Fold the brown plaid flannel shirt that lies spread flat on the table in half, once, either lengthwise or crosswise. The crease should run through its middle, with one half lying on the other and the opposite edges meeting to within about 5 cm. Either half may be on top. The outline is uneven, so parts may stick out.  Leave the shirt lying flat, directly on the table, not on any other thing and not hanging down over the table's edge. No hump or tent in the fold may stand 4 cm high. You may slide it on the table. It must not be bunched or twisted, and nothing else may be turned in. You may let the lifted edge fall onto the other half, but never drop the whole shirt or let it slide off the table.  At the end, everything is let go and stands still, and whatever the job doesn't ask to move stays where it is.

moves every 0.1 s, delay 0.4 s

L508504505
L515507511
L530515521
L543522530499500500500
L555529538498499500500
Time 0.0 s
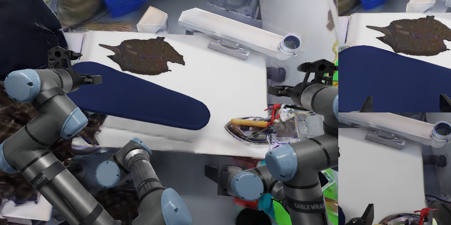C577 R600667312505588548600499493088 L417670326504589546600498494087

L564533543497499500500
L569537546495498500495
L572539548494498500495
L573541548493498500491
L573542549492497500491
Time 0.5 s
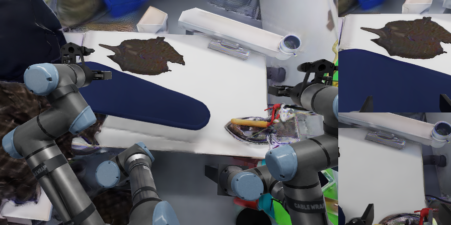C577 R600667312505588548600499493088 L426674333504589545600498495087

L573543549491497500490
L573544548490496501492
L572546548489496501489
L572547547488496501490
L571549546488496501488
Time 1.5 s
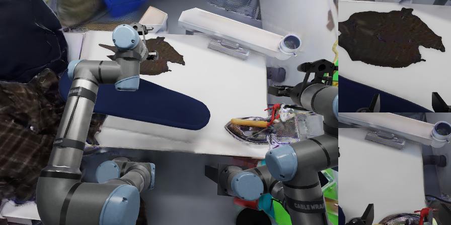C577 R600667312505588548600499493088 L468700362502596528600498501070

L563562541486495501488
L562564540486495501490
L560567539488496500490
L558569537489497500493
L554570534492498500494
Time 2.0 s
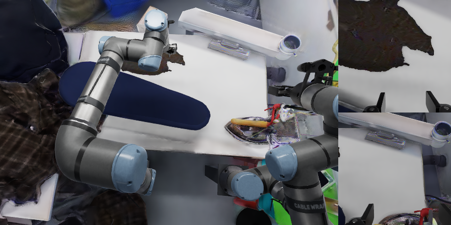C577 R600667312505588548600499493088 L488716375501599514600498507056

L550570532495498500500
L541562526497499500500
L533553521
L522537514
L514524509
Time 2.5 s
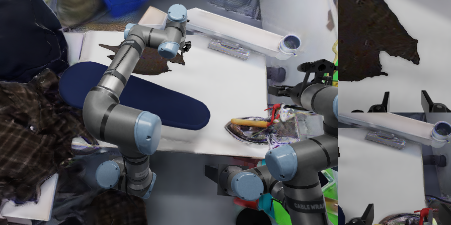C577 R600667312505588548600499493088 L506735387500600502599500511045

L508513505
L505507503
L503503501
L502502501
hold
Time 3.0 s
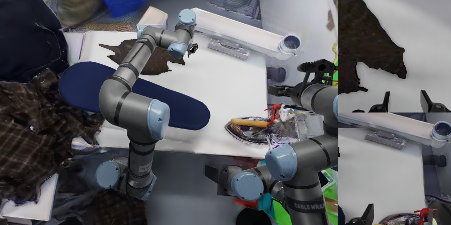C577 R600667312505588548600499493088 L514749392500600500599500512044

hold
hold
hold
hold
L498508506
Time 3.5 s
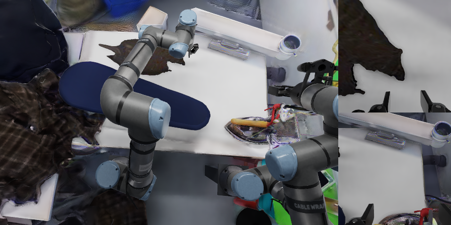C577 R600667312505588548600499493088 L515751393500600500599500512044

L497516512
L496529518500499500500
L494539523500498500500
L494544522
L494546519
L495542514
L496538510
L497530506
L498523504
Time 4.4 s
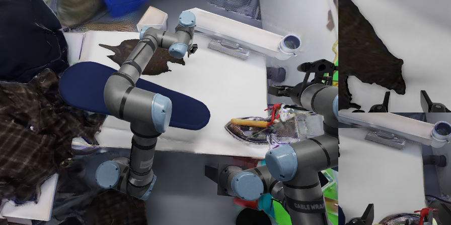C577 R600667312505588548600499493088 L515759398500600500599500512044

L498516502499500500460
L498510500499500500460
L498506500499500500460
L498503500
L499502499500500500466
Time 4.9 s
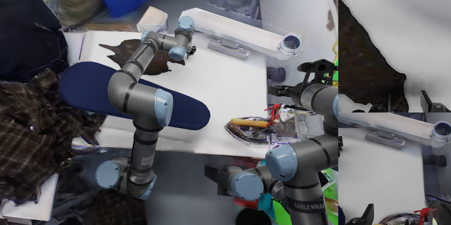C577 R600667312505588548600499493088 L514770401500600500599500513044

L498500498499500501481
L498499498500500500492
L498499499500500500492
L498499499500500500492
L498499499
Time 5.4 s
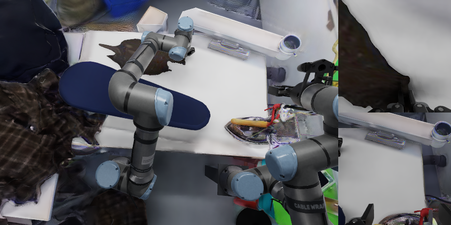C577 R600667312505588548600499493088 L514771401500600500599500513009

L499498499
L499498500
L499498500
L499498500
hold
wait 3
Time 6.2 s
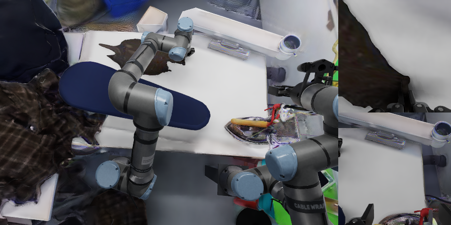C577 R600667312505588548600499493088 L514771401500600500599500513009

hold
L499494500498500500492
L498487501496500500492
L495473502492501500492
L492461503489502499492
L485448505487504499492
L478438505485506498492
L468432506484508499492
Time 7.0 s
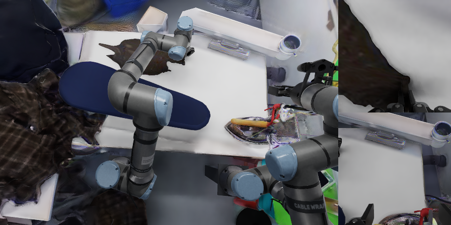C577 R600667312505588548600499493088 L513769401500600498599500513009

L461429507484510499492
L453429508486511500492
L447430508488512500492
L442434508490513500492
L437437508492513500492
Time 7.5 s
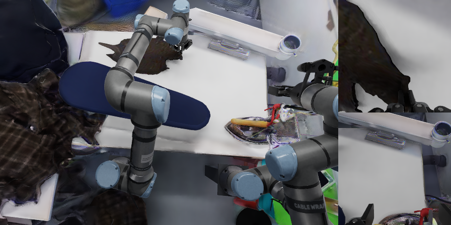C577 R600667312505588548600499493088 L508753402501599485600501508009

L433441508494513500492
L430445508496513500492
L425451508498513500492
L422456507500513500492
L418460507501512500492
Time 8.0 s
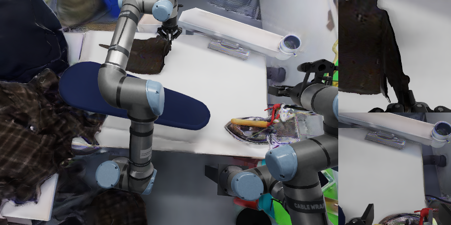C577 R600667312505588548600499493088 L492732405498596474600501496009

L416462507503511499492
L414470506503510499492
L412476506504509499492
L411486505504508499492
L410493505505508499492
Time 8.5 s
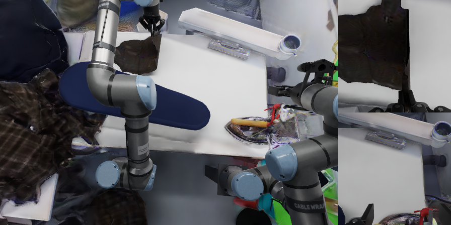C577 R600667312505588548600499493088 L470718407495596472598500482009

L409499505505507498492
L409503505505506498492
L410509506504505498492
L411515506504504498492
L413524506504504498492
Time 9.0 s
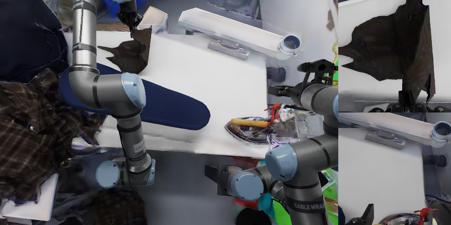C577 R600667312505588548600499493088 L444711409494597477596500473009

L415530506504503498492
L419539506503503497492
L422545506503503497492
L428554505503503497492
L433563505503503496492
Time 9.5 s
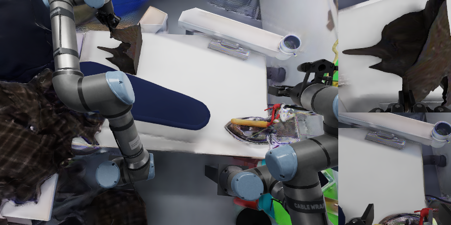C577 R600667312505588548600499493088 L417715411495598481595499468009

L440570504503503496492
L447575504504502495492
L457578503505502495492
L465578502505502495492
L474574501506502495492
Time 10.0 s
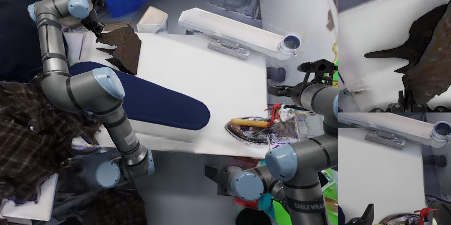C577 R600667312505588548600499493088 L394728413497599485594498465009

L480569501506502495492
L487561500505502495492
L491553500504502495492
L494543500503501496492
L496535500503501496492
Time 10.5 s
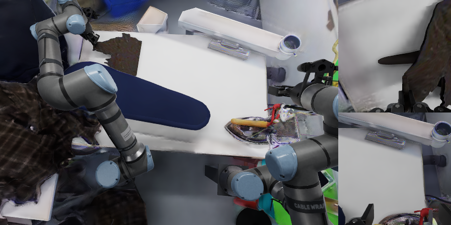C577 R600667312505588548600499493088 L381749414502600490593495463009

L498525500502500498492
L499517500
L500511500
L500507500
L501505499
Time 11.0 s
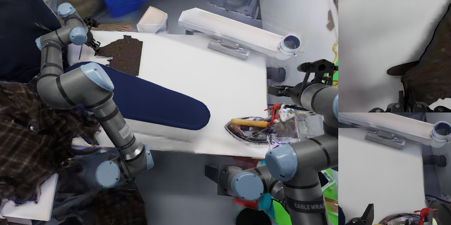C577 R600667312505588548600499493088 L378764414506600495592493461009

L501504499
L501502499
hold
hold
hold
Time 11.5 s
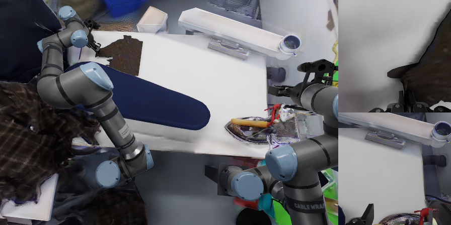C577 R600667312505588548600499493088 L378767414506600496592492461009

hold
L500499500500500500527
L500499500500501500527
L500499501500500500527
L500499501500500500527
L499499501500500500520
